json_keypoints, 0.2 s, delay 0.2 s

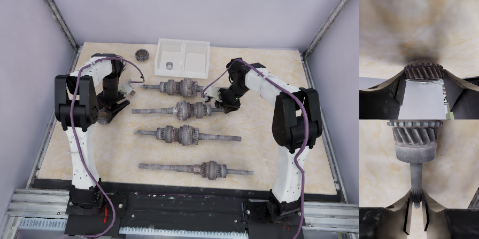R 399 -158 28, -3 36 -93, 99 12 2, 17. L 352 348 22, -28 18 -94, -61 -80 3, 67. Camera -81 16 840, 46 2 -89, 4 -100 0
{"right": {"points": [402.0, -201.4, 139.3, 380.2, -160.0, 27.3, 416.9, -155.6, 27.8]}, "left": {"points": [386.0, 326.6, 135.6, 326.2, 313.5, 23.6, 378.8, 382.6, 21.2]}}

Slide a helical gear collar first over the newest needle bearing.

{"right": {"points": [402.1, -201.2, 139.4, 388.7, -159.0, 27.4, 408.5, -156.6, 27.7]}, "left": {"points": [366.0, 339.8, 177.0, 328.6, 308.8, 61.8, 380.1, 355.5, 53.8]}}
